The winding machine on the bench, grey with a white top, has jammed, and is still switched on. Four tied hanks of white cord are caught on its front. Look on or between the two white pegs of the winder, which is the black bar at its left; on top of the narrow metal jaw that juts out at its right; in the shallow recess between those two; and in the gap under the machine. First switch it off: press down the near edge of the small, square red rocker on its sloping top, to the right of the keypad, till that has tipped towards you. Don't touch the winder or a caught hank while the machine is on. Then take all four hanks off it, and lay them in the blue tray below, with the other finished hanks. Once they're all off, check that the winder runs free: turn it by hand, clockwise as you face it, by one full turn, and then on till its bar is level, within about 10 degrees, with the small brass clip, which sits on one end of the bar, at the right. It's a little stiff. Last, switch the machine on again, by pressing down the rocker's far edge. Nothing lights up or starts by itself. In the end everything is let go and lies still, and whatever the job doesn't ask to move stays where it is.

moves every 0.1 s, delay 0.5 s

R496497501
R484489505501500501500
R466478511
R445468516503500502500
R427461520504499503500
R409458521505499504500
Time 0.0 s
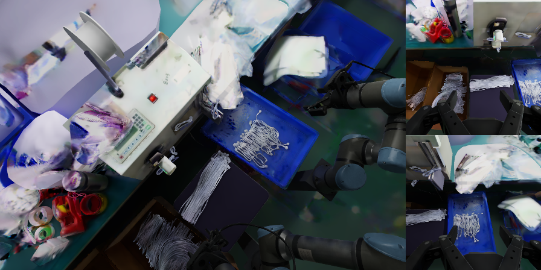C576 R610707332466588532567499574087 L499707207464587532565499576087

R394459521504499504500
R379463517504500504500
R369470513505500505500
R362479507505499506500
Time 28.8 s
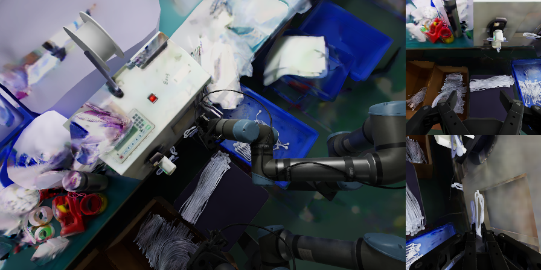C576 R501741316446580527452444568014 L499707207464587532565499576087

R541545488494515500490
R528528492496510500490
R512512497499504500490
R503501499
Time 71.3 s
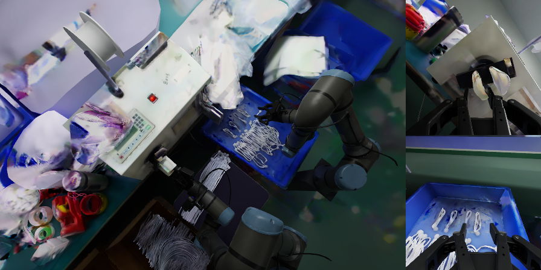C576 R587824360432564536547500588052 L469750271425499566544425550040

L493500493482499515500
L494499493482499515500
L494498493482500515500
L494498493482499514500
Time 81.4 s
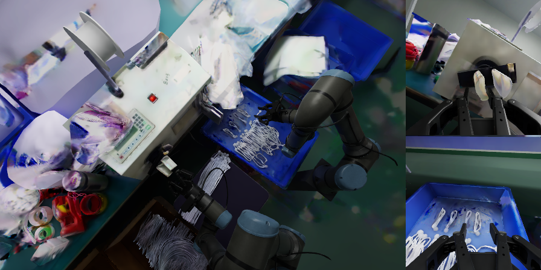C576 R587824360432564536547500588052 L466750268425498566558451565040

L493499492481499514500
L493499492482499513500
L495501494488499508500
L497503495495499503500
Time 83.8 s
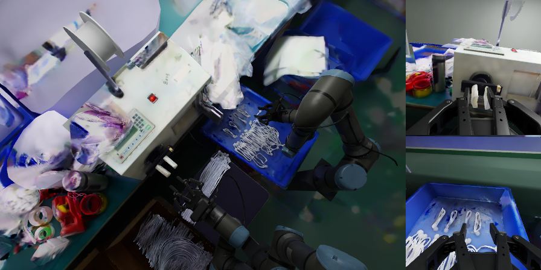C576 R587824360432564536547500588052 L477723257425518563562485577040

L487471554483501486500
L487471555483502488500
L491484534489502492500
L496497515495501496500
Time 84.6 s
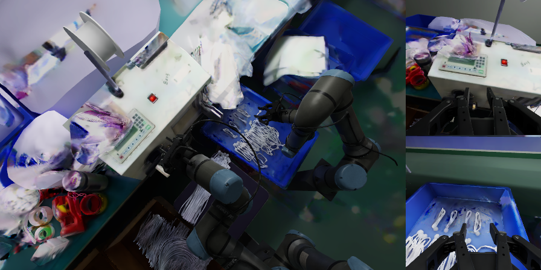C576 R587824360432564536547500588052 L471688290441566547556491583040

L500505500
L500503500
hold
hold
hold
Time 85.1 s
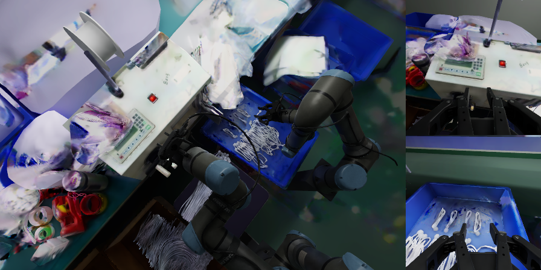C576 R587824360432564536547500588052 L471689290442567547556491583040

L498499505
L491497518499501500500
L481495537497501501500
L474496554496502501500
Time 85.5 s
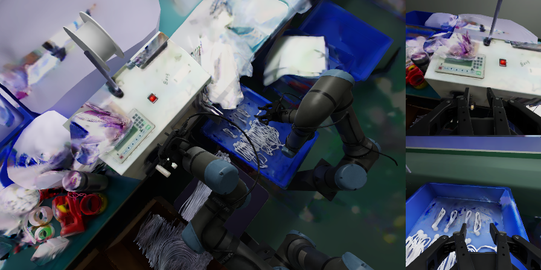C576 R587824360432564536547500588052 L471690290442567546555491583040

L472499566495503501500
L474505572496504500500
L478510572495504500500
L484514565496503500500
L489513552496502501500
L495511534
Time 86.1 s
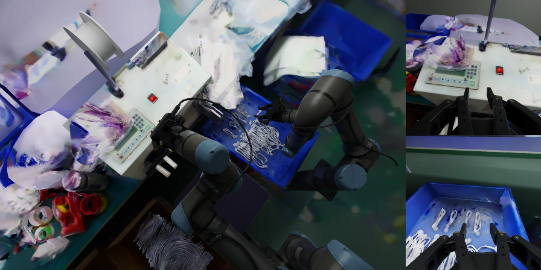C576 R587824360432564536547500588052 L464688304442568545557494582040

L498505516
L500502505
hold
hold
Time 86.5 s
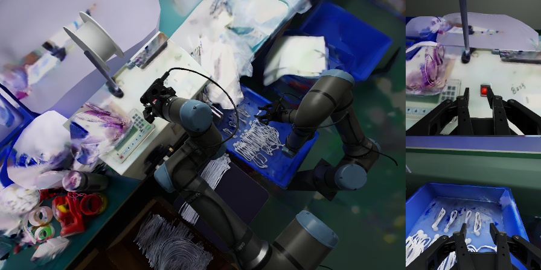C576 R587824360432564536547500588052 L457692328444571544560499580040

hold
hold
L500500500500500500460
L500499500500500500460
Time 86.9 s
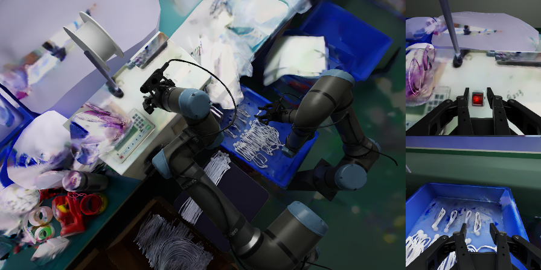C576 R587824360432564536547500588052 L456694335444571543561500579040

L500499500500500500460
L500499500500500500476
L500501500500500500493
hold
hold
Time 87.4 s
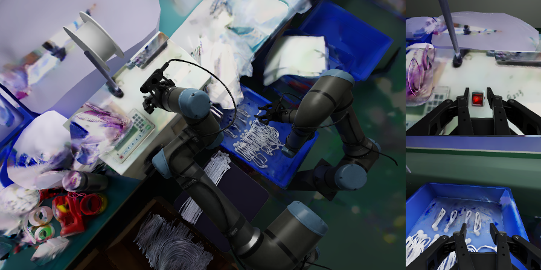C576 R587824360432564536547500588052 L456694335444571543561500579032

hold
hold
hold
hold
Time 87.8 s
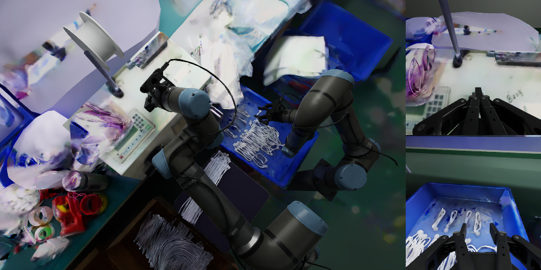C576 R587824360432564536547500588052 L456694335444571543561500579000

hold
L500500500
L499501501
L499502501
L498503501
L498502501
L498503501
L498503501
L499502501
L499503500
L499503500
L500504500
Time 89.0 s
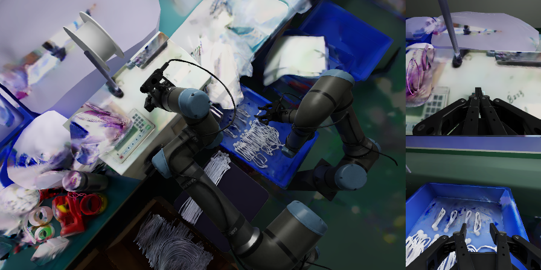C576 R587824360432564536547500588052 L456695335444571543561500579000

L500502500
L500503500
L500502499
L500502499
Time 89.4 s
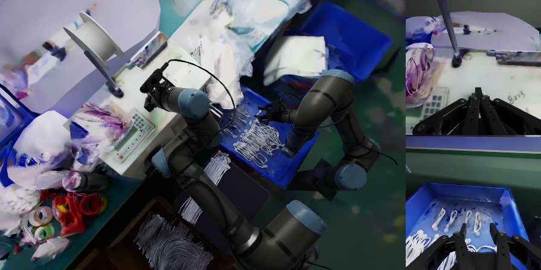C576 R587824360432564536547500588052 L456696335444571543561500579000

L500502499
L500500500
L500501500
L500501500
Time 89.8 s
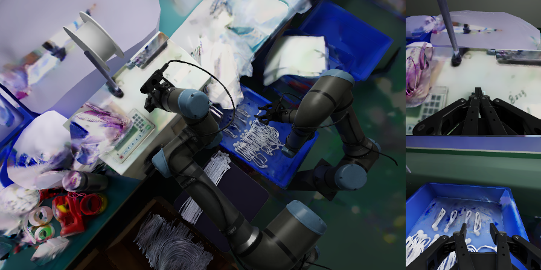C576 R587824360432564536547500588052 L456696335444571543561500579000

L500502499
L500502499
L500502499
L500502500
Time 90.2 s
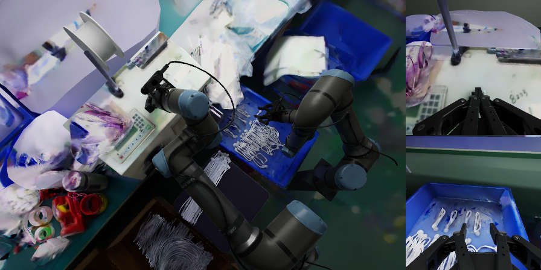C576 R587824360432564536547500588052 L456698335444571543561500579000

L500503500
L500504500
L500505499
L500500500
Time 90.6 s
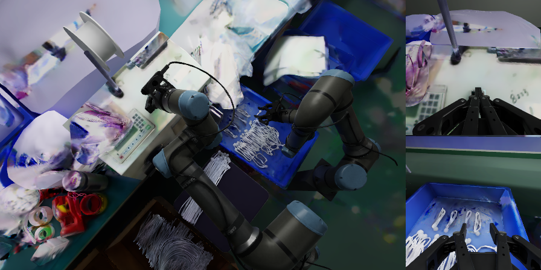C576 R587824360432564536547500588052 L456698335444571543561500579000

hold
L500499500
hold
L504487497
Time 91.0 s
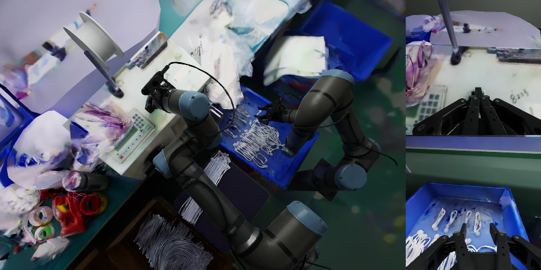C576 R587824360432564536547500588052 L456698335443570543561500579000

L507474494
L520462483501500501540
L530460475501500501540
L525474479501500501540
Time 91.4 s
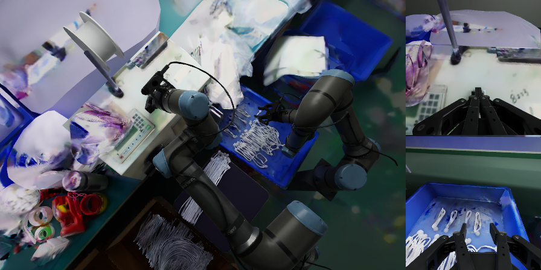C576 R587824360432564536547500588052 L456698335444571543561500579000

L511487491500500500539
L500499500500500500526
L500499500500500500513
hold
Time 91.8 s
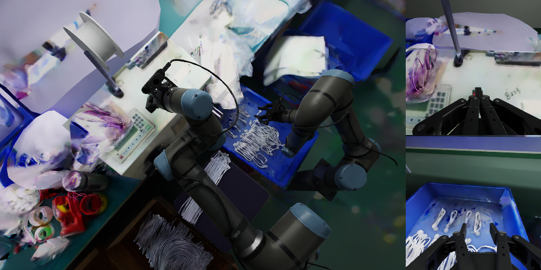C576 R587824360432564536547500588052 L461688330443570543561500579013

hold
hold
hold
hold
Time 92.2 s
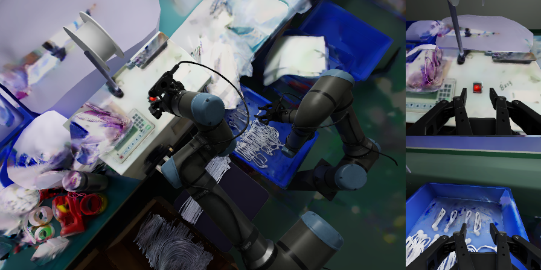C576 R587824360432564536547500588052 L464685328443570543561500579051

hold
hold
hold
hold
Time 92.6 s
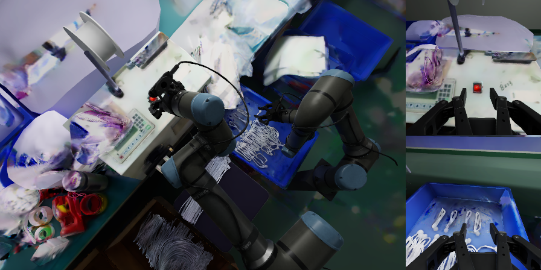C576 R587824360432564536547500588052 L464685328443570543561500579052

hold
hold
hold
hold
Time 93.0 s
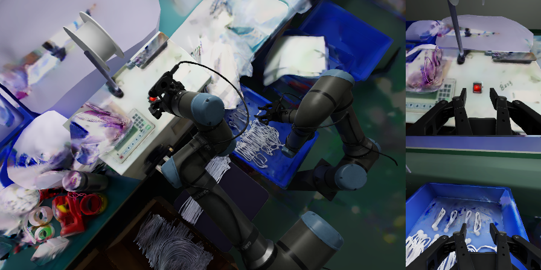C576 R587824360432564536547500588052 L464685328443570543561500579052

hold
hold
hold
hold
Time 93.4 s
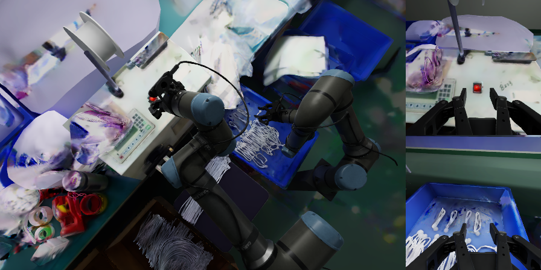C576 R587824360432564536547500588052 L464685328443570543561500579052

done
